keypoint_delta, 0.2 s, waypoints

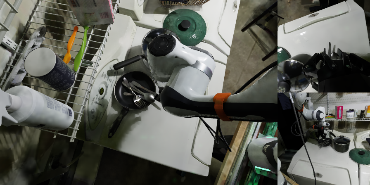R 122 701 190, 19 98 -12, -55 1 -83, 49. Camera 843, 0 96 27, 100 0 0

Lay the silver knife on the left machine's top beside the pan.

R492509499501501502495500496
